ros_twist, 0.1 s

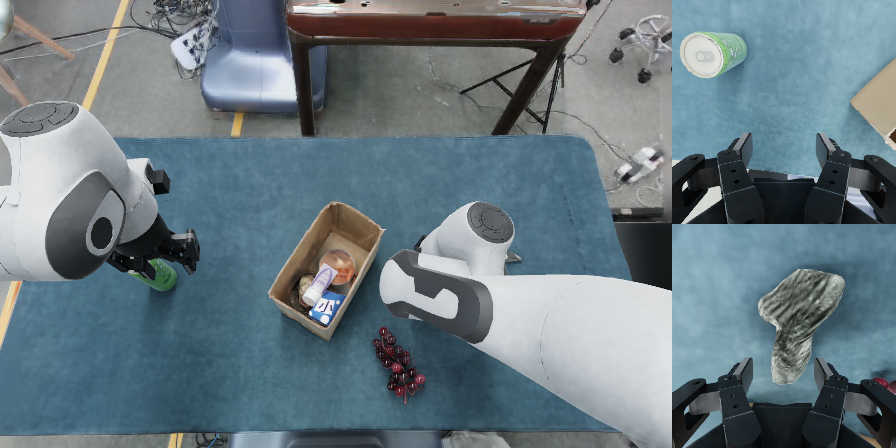R 473 -183 59, 2 14 -99, -99 12 0, 56. L 423 265 246, -18 -4 -98, 19 -98 0, 57. Camera 245 -16 875, 39 0 -92, 3 -100 1

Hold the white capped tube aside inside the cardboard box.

right_twist: {linear: {x: 0.000, y: 0.000, z: 0.000}, angular: {x: 0.00, y: 0.00, z: 0.00}}
right_gripper: {position: 0.056}
left_twist: {linear: {x: 0.000, y: 0.000, z: 0.000}, angular: {x: 0.00, y: 0.00, z: 0.00}}
left_gripper: {position: 0.057}
